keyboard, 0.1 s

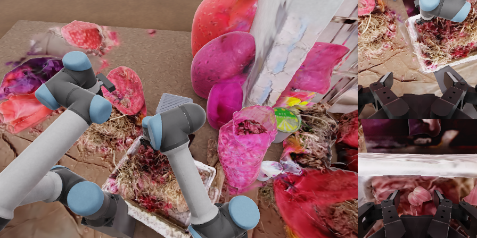R -156 1246 610, -5 99 -11, 90 0 -44, 56. L -315 726 526, -1 100 2, 69 2 -72, 85. Camera 1630, 2 82 57, 100 -3 0

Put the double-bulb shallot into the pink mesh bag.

-
